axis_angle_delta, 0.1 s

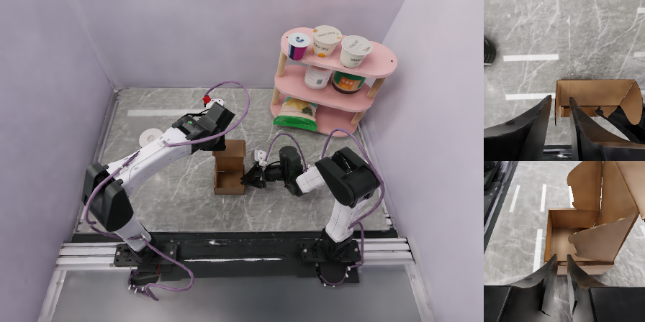R 247 -19 76, 3 98 -20, 100 -3 2, 16. L 321 80 206, 65 -4 -76, -3 -100 2, 27. Camera -187 17 949, 51 -3 -86, -2 -100 3

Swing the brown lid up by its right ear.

right position: 0.1 0.0 -0.3; rotation: -0.56 0.79 -0.27 1.7; gripper: 1.6
left position: -0.9 0.4 -0.7; rotation: 0.05 1.00 -0.03 15.7; gripper: 2.8
